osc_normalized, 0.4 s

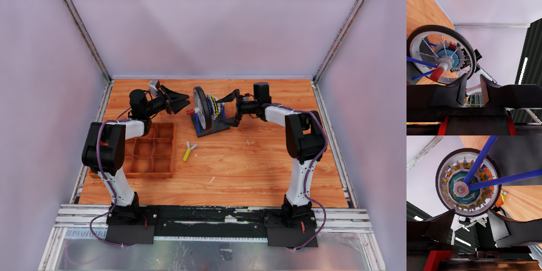R 409 -39 148, 18 94 -30, -52 -16 -84, 87. L 416 103 220, 55 -84 0, 0 0 100, 36. Camera -181 8 936, 51 3 -86, 2 -100 -2

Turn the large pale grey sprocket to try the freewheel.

[0.021, 0.047, -0.024, 0.003, -0.004, -0.004, -1.00, 0.000, 0.000, 0.000, 0.000, 0.000, 0.000, 0.18]
